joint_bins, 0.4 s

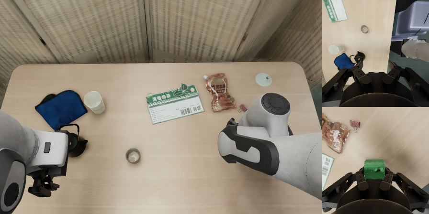R joints -8 8 -1 -150 -3 157 -1, 431 -321 70, 0 -2 -100, -77 -64 2, 60. L joints 0 -40 0 -154 1 112 45, 325 252 303, -3 1 -100, -100 0 3, 85. Camera 213 -20 903, 41 -2 -91, -6 -100 -1

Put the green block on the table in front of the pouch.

126 139 129 129 127 137 128 60 128 128 128 128 128 128 128 255
